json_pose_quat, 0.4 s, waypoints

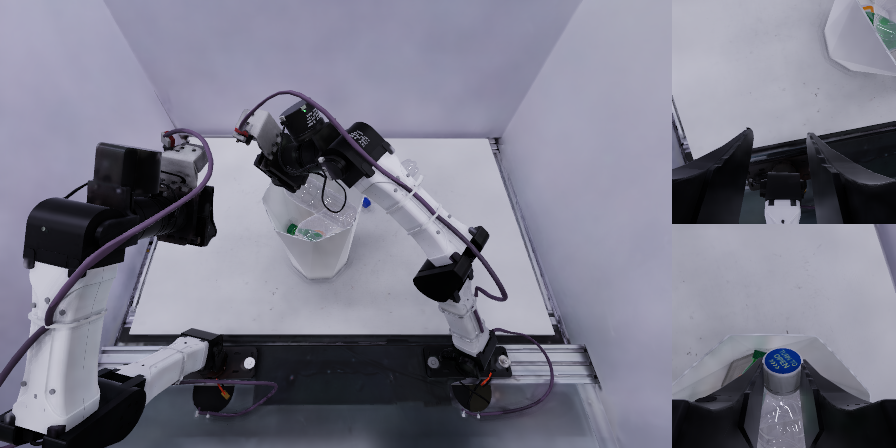R 323 130 333, 38 71 -59, 92 -33 20, 29. L 192 261 344, 63 -13 -77, -21 -98 -1, 47. Camera -111 9 854, 51 0 -86, 0 -100 0
{"right": {"position": [0.323, 0.130, 0.333], "rotation": [0.181, -0.703, -0.550, -0.414], "gripper": 0.029}, "left": {"position": [0.192, 0.261, 0.344], "rotation": [0.031, 0.935, -0.100, 0.338], "gripper": 0.047}}

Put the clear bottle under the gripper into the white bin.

{"right": {"position": [0.336, 0.134, 0.308], "rotation": [0.179, -0.716, -0.543, -0.399], "gripper": 0.000}, "left": {"rotation": [0.031, 0.935, -0.101, 0.337]}}
